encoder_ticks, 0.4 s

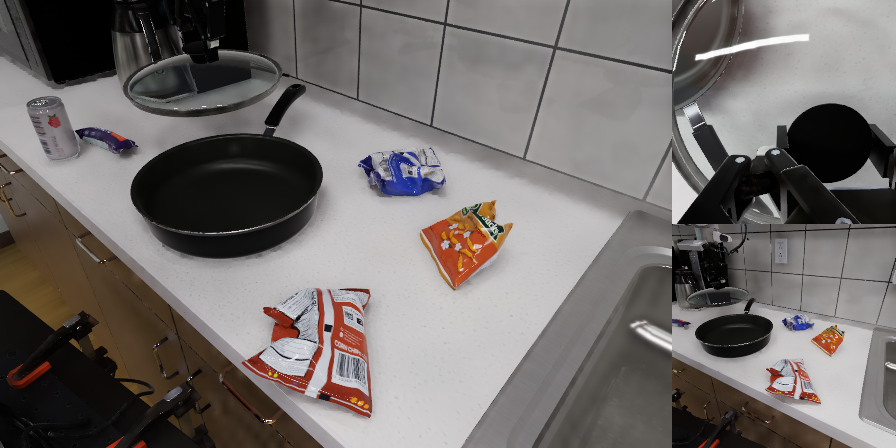R joints 11 19 11 -102 -5 122 29, 608 226 172, 2 0 -100, 14 99 0, 59. Camera 57 -428 427, 66 45 -60, 56 -83 1
2171,2270,2171,892,1994,3439,2381,59

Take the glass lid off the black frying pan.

2232,2496,2168,1187,1964,3351,2433,19
